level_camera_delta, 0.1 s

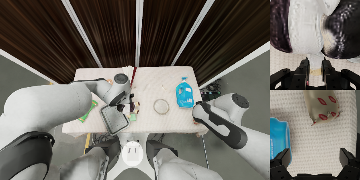R 441 723 118, 1 100 0, -6 0 -100, 76. L -68 767 240, 0 100 -1, -100 -1 -9, 17. Camera 861, 1 92 38, 100 -1 0

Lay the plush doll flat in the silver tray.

R500500500500500500500 L475495475502527499483
